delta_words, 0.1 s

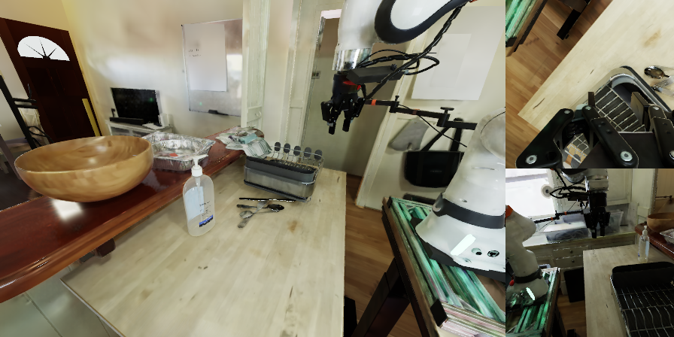R 285 127 586, 12 99 9, -95 14 -27, 46. Camera 464, 2 43 90, 100 -4 0

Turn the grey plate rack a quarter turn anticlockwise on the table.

R down 25 away 24 tipnear 2 cw 9 tipleft 2 open 1
